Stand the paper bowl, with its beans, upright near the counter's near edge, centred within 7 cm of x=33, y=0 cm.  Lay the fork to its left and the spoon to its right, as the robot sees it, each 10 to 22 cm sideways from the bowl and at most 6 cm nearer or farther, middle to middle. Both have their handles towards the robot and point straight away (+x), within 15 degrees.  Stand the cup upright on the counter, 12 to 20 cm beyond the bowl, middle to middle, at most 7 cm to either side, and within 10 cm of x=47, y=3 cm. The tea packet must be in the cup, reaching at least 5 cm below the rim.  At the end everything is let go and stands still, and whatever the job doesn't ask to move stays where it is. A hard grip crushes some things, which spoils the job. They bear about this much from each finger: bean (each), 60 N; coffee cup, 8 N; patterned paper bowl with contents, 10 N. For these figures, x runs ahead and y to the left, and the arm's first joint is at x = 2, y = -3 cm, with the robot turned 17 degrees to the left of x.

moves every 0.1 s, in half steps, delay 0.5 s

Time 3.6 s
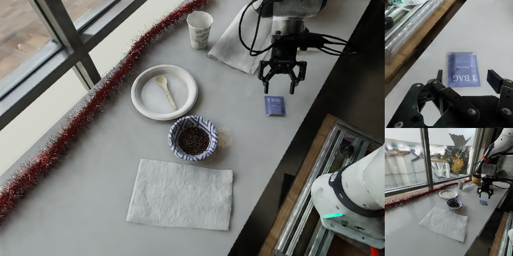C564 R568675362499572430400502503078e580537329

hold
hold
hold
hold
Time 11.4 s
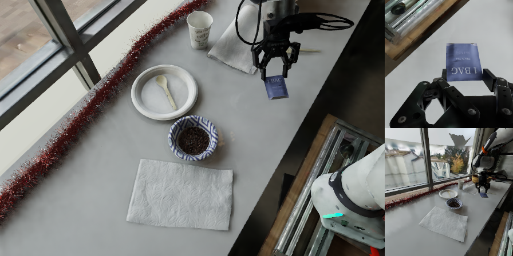C564 R561660372512584446402501480064e582530318

R450450541535454524500
R449452543535454524500
R449456543533454525500
R449458543532454527500
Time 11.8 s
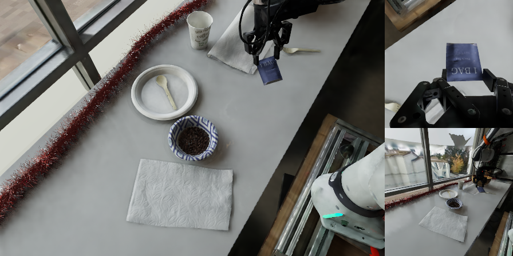C564 R554652379516592464407501463064e585526310

R447460544530454529500
R447462544530454529500
R445466543529454530500
R441468542526454534500
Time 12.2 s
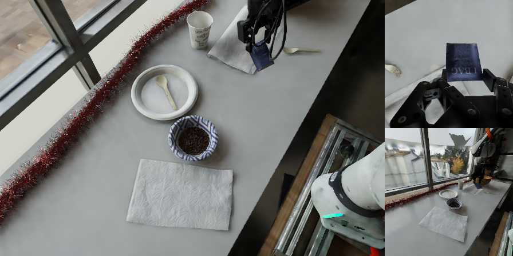C564 R545644388510598485418500443064e589523304

R437472541524456535500
R437474543521456537500
R440478546521456539500
R441482553519456538500
